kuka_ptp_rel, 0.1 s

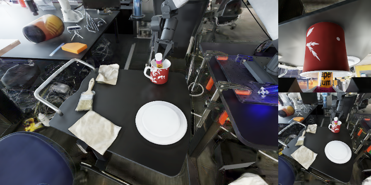R joints -31 142 99 -58 -40 74, 417 -82 124, 19 62 -76, -95 31 1, 27. Camera 443 458 438, 8 -71 -70, -99 -11 0

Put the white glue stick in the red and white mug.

PTP_REL {A1 0.10, A2 -0.10, A3 -0.22, A4 0.15, A5 0.00, A6 0.11}
GRIP(15.2)
